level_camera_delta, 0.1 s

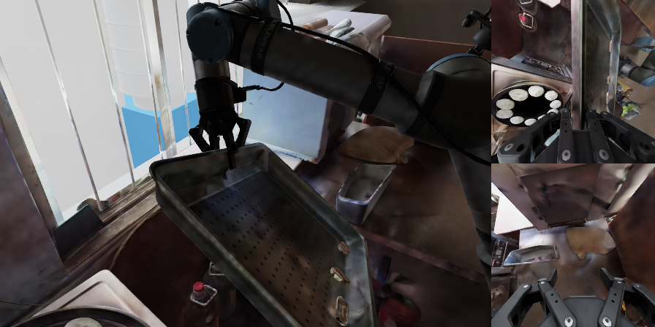R 700 318 1087, -33 89 31, 69 0 73, 88. L -41 362 581, 16 87 -46, 94 -28 -21, 25. Camera 684, 0 53 85, 100 0 0

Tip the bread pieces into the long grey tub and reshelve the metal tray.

L528477514499514511475
